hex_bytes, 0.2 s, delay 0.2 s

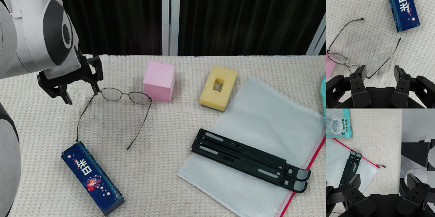R 294 508 197, 1 100 -3, -2 -3 -100, 85. L -185 702 496, 13 99 -3, -93 11 -36, 53. Camera 807, 0 84 54, 100 0 0

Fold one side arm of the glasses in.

8008008008008008000067DB7FF8497FC80186376D
